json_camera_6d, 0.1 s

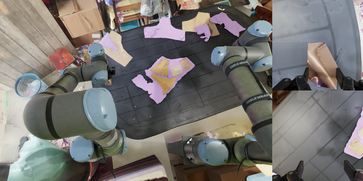R 500 -151 924, 1 30 95, -90 -41 14, 85. L -201 -94 1065, -2 34 94, -100 9 -5, 62. Camera 1026, 0 -32 -95
{"right": {"position": [0.500, -0.151, 0.924], "rotation": [-0.431, 0.862, -0.268, -0.902, -0.407, 0.142], "gripper": 0.085}, "left": {"position": [-0.201, -0.094, 1.065], "rotation": [0.098, 0.937, -0.337, -0.995, 0.086, -0.049], "gripper": 0.062}}

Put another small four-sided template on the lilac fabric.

{"right": {"position": [0.500, -0.151, 0.924], "rotation": [-0.429, 0.862, -0.268, -0.903, -0.406, 0.141], "gripper": 0.086}, "left": {"position": [-0.199, -0.095, 1.063], "rotation": [0.099, 0.937, -0.335, -0.995, 0.088, -0.049], "gripper": 0.056}}
